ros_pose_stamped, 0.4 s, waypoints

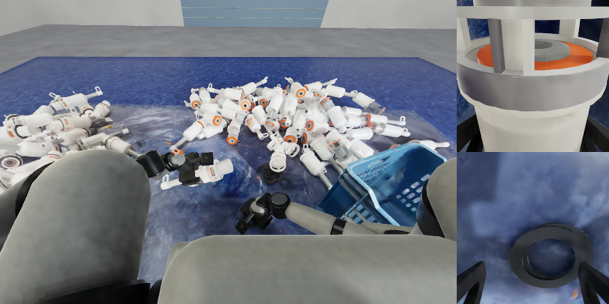R 366 -56 24, -1 -1 -100, 70 71 -1, 73. L 476 167 206, 25 -44 -86, -97 -11 -22, 71. Base. Camera 63 60 761, 69 -1 -72, 0 -100 0
right_pose: {position: {x: 0.3664, y: -0.0562, z: 0.0243}, orientation: {x: -0.378, y: -0.926, z: 0.007, w: 0.002}}
right_gripper: {position: 0.0734}
left_pose: {position: {x: 0.4756, y: 0.1672, z: 0.2059}, orientation: {x: 0.701, y: -0.663, z: 0.251, w: 0.078}}
left_gripper: {position: 0.0711}
base: {forward: 0.0000, left: 0.0000, turn_left: 0.000}

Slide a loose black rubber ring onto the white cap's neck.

right_pose: {position: {x: 0.3676, y: -0.0558, z: 0.0232}, orientation: {x: -0.379, y: -0.925, z: 0.008, w: 0.002}}
right_gripper: {position: 0.0752}
left_pose: {position: {x: 0.4755, y: 0.1671, z: 0.2059}, orientation: {x: 0.701, y: -0.663, z: 0.249, w: 0.078}}
left_gripper: {position: 0.0301}
